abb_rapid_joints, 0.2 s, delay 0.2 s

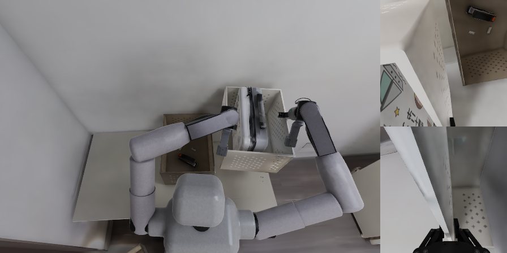R joints 150 62 -130 -84 -12 -63 68, 500 -411 454, 55 -11 -83, 18 98 -1, 16. L joints -141 -3 113 -73 -15 -30 -66, 463 -120 453, 55 -10 -83, 19 98 0, 16. Camera -115 29 1286, 54 3 -84, 4 -100 -1
T_ROB_R: MoveAbsJ [150.4,62.4,-129.5,-84.2,-12.0,-62.8,67.9], vmax, fine, tool0;
T_ROB_R: g_MoveTo 16.1;
T_ROB_L: MoveAbsJ [-141.2,-3.0,112.6,-72.5,-15.4,-29.7,-66.2], vmax, fine, tool0;
T_ROB_L: g_MoveTo 16.1;

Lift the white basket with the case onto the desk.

T_ROB_R: MoveAbsJ [141.2,72.6,-128.7,-94.5,-29.9,-55.1,57.5], vmax, fine, tool0;
T_ROB_R: g_MoveTo 0.0;
T_ROB_L: MoveAbsJ [-135.1,-4.7,116.9,-81.9,-8.2,-17.6,-57.7], vmax, fine, tool0;
T_ROB_L: g_MoveTo 0.0;
